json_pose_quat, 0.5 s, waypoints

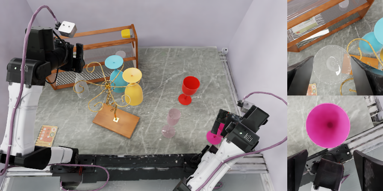R 87 -364 189, 52 -26 -81, -42 -91 2, 89. L 306 245 386, 81 -20 -55, -27 -96 -5, 71. Camera -189 -3 949, 51 -2 -86, -1 -100 2
{"right": {"position": [0.087, -0.364, 0.189], "rotation": [0.076, 0.930, -0.204, 0.297], "gripper": 0.089}, "left": {"position": [0.306, 0.245, 0.386], "rotation": [0.042, 0.872, -0.131, 0.471], "gripper": 0.071}}

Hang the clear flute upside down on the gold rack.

{"right": {"position": [0.094, -0.363, 0.181], "rotation": [0.059, 0.934, -0.197, 0.293], "gripper": 0.090}, "left": {"position": [0.299, 0.233, 0.384], "rotation": [0.056, 0.872, -0.145, 0.465], "gripper": 0.057}}
